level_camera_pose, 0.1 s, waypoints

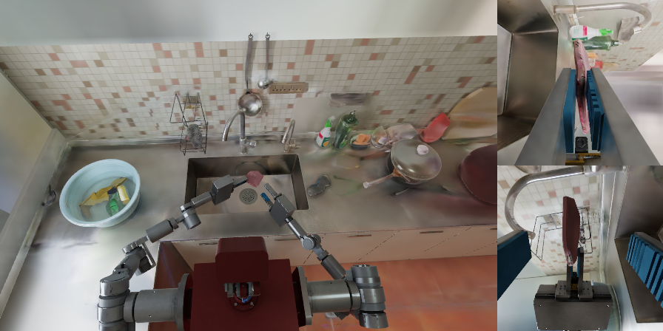R 89 1075 586, -57 -3 82, -14 99 -7, 74. L -14 1058 636, 81 18 56, 18 -98 6, 8. Camera 1413, 1 83 56, 100 -1 0
R522769397443497582486599493074 L496764409581518556518402506008

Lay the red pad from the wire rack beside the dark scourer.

R519768395443495582482598494074 L496764409581518556518402505000
